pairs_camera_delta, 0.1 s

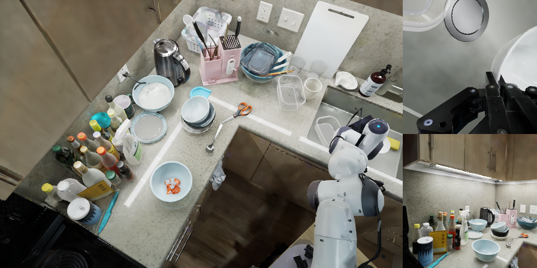R 862 66 1343, 41 28 87, 84 -49 -24, 5. Camera 1331, 0 -46 -89

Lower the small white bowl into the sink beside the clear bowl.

position x=+3 y=+16 z=+32 rotation rx=+0.1 ry=+0.3 rz=-0.3 grip=-5
